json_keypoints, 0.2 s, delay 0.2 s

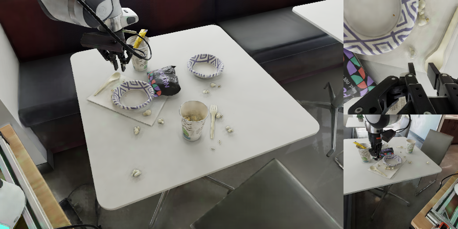R 520 236 78, 2 1 -100, -57 82 0, 25. Camera 185 -433 637, 44 49 -75, 75 -66 0
{"arm": {"points": [516.6, 234.6, 197.8, 532.4, 217.5, 78.0, 506.6, 254.4, 77.8]}}

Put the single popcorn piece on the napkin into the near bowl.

{"arm": {"points": [521.6, 229.9, 193.5, 535.6, 212.7, 73.5, 508.0, 247.8, 73.5]}}
